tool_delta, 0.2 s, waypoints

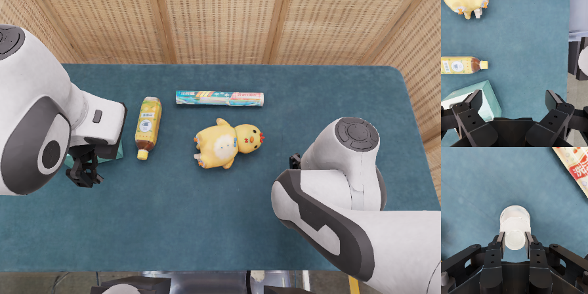R 221 739 188, 0 100 0, 53 0 -85, 27. L -238 554 196, -2 100 -2, -9 -2 -100, 85. Camera 867, 1 93 37, 100 -1 0

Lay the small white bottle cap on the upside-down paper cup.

R502501511500500500473
